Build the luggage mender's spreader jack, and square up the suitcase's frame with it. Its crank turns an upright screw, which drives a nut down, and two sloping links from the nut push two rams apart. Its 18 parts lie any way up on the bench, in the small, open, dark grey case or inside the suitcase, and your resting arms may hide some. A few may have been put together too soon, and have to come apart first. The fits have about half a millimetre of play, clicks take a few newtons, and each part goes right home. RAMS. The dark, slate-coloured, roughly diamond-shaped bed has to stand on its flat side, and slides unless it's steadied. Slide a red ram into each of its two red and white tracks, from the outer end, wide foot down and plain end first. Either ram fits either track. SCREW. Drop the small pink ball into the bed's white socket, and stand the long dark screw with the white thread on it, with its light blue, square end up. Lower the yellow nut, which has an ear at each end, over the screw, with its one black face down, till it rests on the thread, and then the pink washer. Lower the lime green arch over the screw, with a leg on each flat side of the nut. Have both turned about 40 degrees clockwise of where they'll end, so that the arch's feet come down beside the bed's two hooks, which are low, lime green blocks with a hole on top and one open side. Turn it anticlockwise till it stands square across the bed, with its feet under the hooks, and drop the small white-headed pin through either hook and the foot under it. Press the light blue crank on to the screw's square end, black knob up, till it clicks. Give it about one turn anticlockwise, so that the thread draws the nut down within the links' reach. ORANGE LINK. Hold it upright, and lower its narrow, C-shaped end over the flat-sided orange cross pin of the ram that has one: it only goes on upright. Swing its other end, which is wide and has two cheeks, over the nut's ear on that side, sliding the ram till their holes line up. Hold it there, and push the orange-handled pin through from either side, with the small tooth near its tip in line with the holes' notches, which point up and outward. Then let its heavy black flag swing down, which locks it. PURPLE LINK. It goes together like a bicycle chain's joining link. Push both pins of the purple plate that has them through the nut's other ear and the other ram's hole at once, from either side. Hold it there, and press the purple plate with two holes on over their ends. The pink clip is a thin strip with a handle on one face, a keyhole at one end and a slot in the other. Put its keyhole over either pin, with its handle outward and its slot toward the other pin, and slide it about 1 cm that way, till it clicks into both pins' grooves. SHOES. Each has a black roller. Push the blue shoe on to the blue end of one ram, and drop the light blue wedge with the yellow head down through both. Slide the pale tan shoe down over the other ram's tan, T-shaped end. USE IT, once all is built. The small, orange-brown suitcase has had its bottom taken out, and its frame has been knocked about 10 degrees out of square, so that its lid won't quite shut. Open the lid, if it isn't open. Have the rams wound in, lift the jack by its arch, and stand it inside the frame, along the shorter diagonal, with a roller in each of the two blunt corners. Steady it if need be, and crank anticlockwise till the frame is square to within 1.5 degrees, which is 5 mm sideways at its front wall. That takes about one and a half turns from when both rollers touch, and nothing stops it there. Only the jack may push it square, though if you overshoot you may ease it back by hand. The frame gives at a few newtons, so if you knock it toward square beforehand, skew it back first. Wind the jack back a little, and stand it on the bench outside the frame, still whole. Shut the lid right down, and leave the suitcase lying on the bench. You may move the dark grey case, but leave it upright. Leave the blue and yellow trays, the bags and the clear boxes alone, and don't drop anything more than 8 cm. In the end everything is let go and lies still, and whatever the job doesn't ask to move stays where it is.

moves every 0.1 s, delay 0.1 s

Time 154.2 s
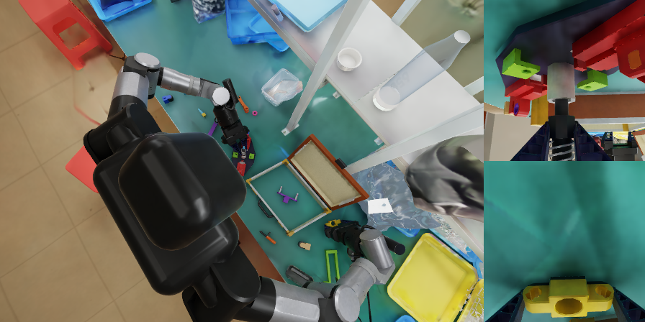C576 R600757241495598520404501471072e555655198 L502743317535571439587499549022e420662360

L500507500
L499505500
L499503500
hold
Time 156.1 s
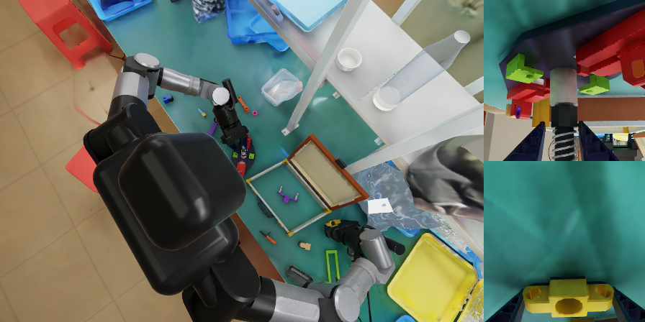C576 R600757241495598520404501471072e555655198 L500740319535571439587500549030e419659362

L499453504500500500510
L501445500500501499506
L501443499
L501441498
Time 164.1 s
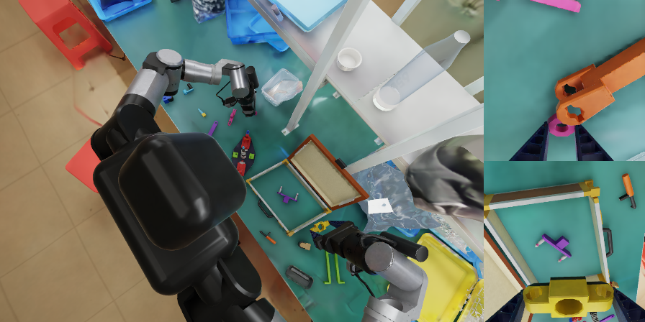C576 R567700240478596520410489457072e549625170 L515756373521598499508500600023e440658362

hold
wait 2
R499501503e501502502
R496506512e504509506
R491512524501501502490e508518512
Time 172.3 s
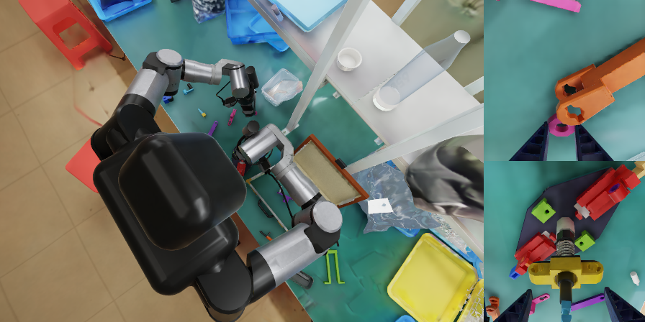C576 R503725316488598517421501439062e550649244 L515756373521598499508500600023e440658362

R556494479498509502500e520499461
R575491465497512502500e524497446
R583488453497513502500e522494436
R582486444497513502500e516491433
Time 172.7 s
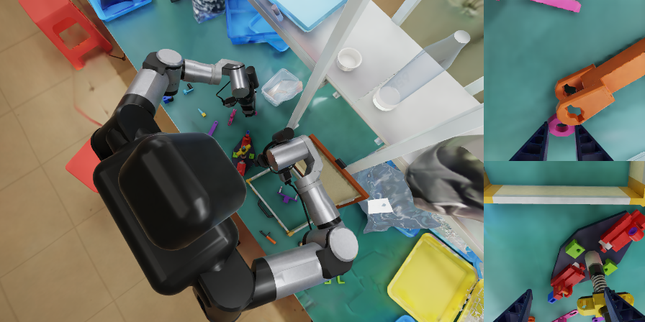C576 R531721303488598515413496452062e557648227 L515756373521598499508500600023e440658362

R571486443498511501500e510488438
R554487450498508499500e504487450
R531491467498504499500e501491470
R511496487e500497488
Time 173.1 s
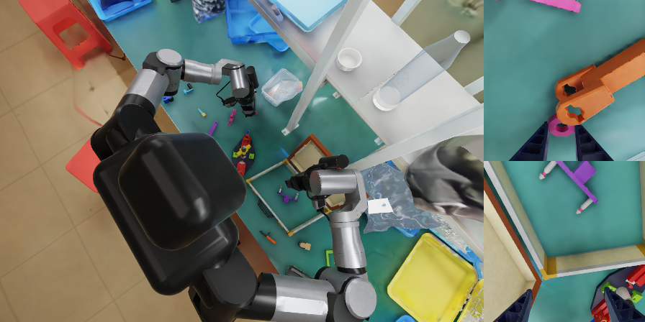C576 R554716283490599513408495462062e560644207 L515756373521598499508500600023e440658362

R501500498
hold
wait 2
R508506493500502500500e499502494
R529520474498507499500e496505481
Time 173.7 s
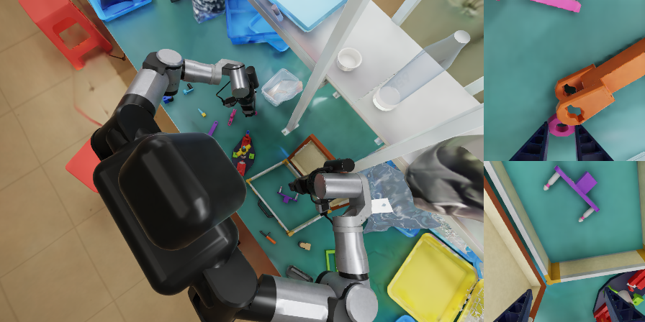C576 R555716282489599513407495463062e560644202 L515756373521598499508500600023e440658362

R556539444494512498500e492507466
R571552409490516497500e488507456
R575556376486518495500e483504449
R566550354483517494500e481499450
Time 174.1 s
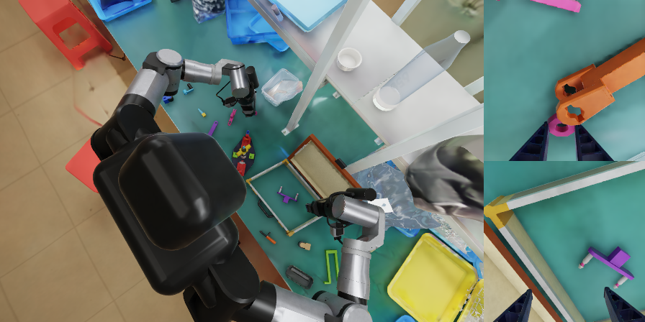C576 R581735248496600502402496481062e556645189 L515756373521598499508500600023e440658362

R549536351482513494500e481494457
R532520371483509495500e484492467
R517509416489506497500e490494481
R506503467496503499500e496498493
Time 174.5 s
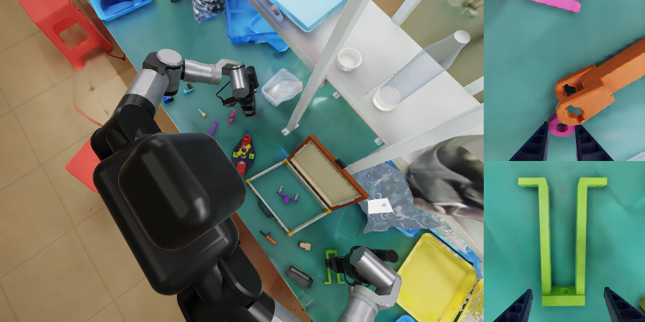C576 R595745198501598480400500495062e550644175 L515756373521598499508500600023e440658362

R502500494
hold
hold
hold
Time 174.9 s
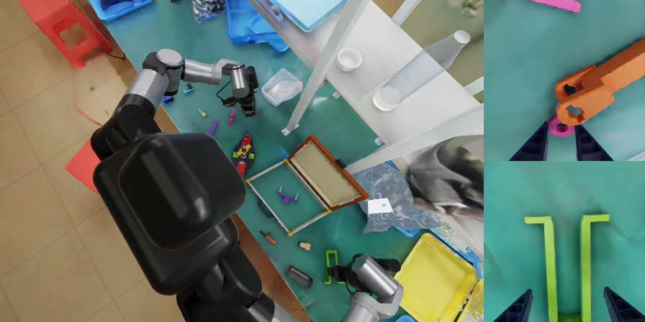C576 R596745196502598479400501496062e549644174 L515756373521598499508500600023e440658362

hold
R500505499
R500509498
R499511497
R499510496
R499509496
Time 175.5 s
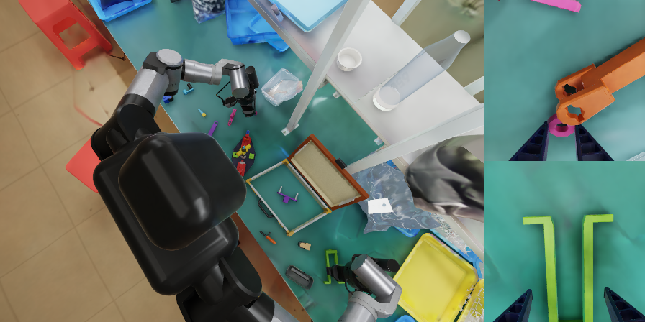C576 R596748196501598480400501496062e549645175 L515756373521598499508500600024e440658362

R499507497
R499507497
R499508497
R499507497
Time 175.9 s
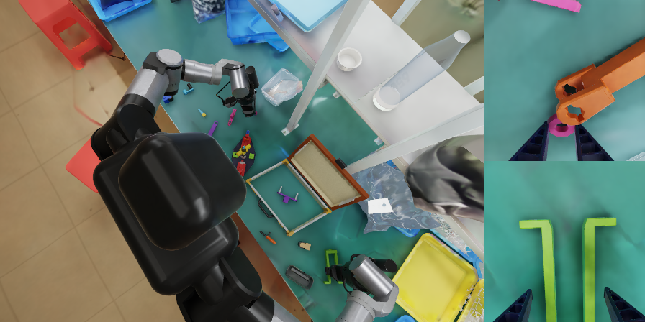C576 R596751195502598480400501496062e549647175 L515756373521598499508500600024e440658362

R499506497
R500506497
R499506497
R499505498
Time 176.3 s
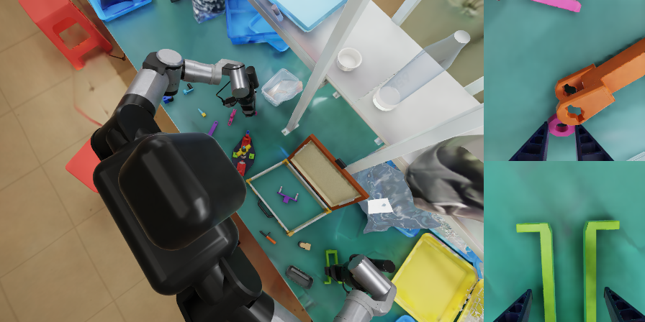C576 R596753195501598480400501496062e549648176 L515756373521598499508500600024e440658362

R499505498
R500505498
R500505498
R500505498
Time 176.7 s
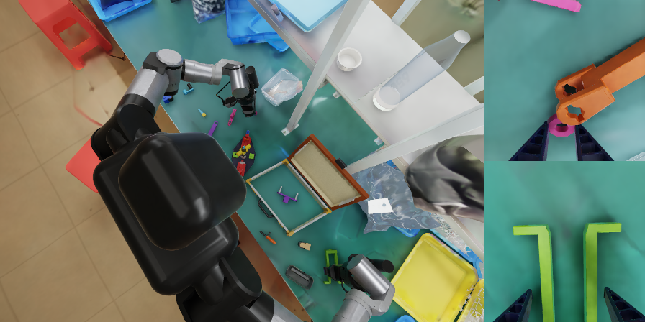C576 R596754195501598480400501496062e549649176 L515756373521598499508500600024e440658362

R500505499
R500505499
R500504499
R500504498
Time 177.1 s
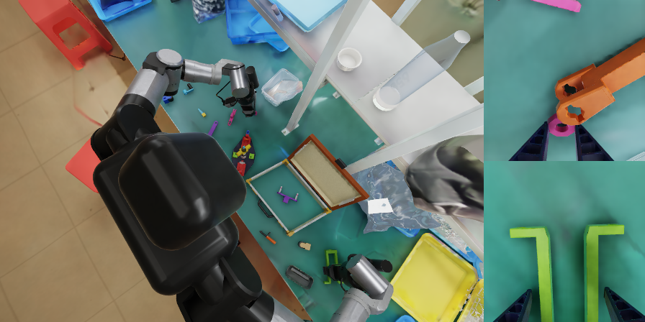C576 R596756194501598480400500496062e549650177 L515756373521598499508500600024e440658362

R500503498
R500502499500499500460
R500502499500499500460
R499501499500500500460
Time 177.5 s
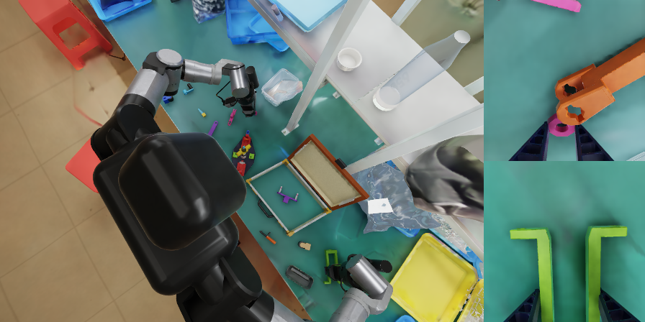C576 R596756194502598480400501495046e549651177 L515756373521598499508500600024e440658362

R499501499500500500460
R499501499500500500460
R499501499500500500460
hold
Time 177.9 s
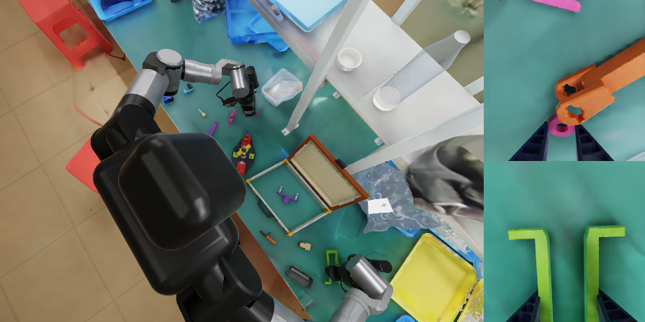C576 R596756194502598480400501495046e549650177 L515756373521598499508500600024e439658362

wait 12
L500487500
L500475500
L503480501
L504492500
L501498500
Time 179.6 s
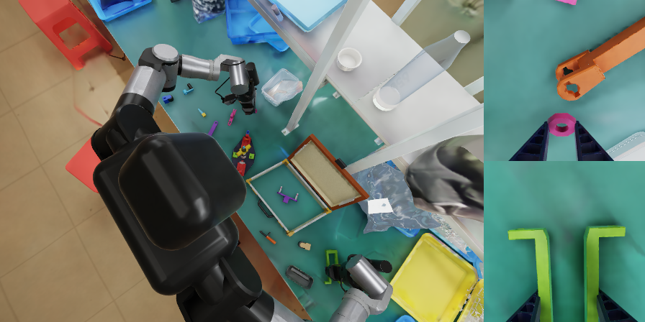C576 R596756194502598480400501495046e549650177 L515751373521598499507500600023e438655364

L501498500
L501498500
L501498500
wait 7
L502498497e501500500
L505493487499502500490e501498501
L509484473497504499490e500496502
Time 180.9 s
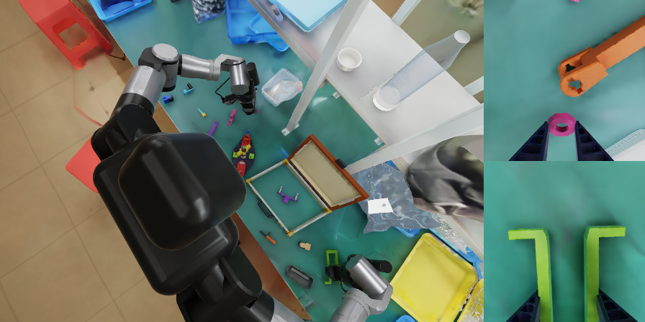C576 R596756194502598480400501495046e549650177 L515749371521598498508500600023e438654364

L511476461496505499490e499494503
L510469453496507499490e500492503
L507463446496509499490e500491503
L502460444497510499490e499490504
